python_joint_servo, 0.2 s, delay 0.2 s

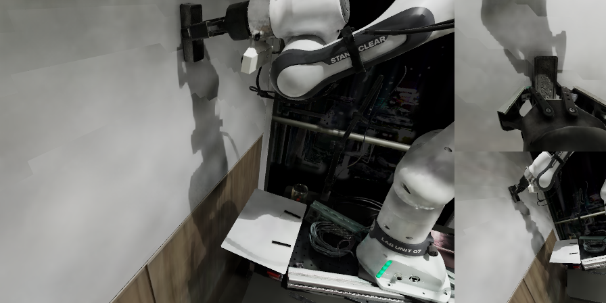R joints -17 -29 17 -146 -8 197 14, 584 34 626, 98 -2 -21, 2 100 -1, 51. Camera 192 615 717, 38 -75 -54, -89 -45 0
arm.servo_j([-0.298, -0.511, 0.297, -2.554, -0.134, 3.445, 0.236])
arm.gripper.move(0.051)

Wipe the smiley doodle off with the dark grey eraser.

arm.servo_j([-0.210, -0.661, 0.224, -2.734, -0.144, 3.432, 0.244])
arm.gripper.move(0.011)
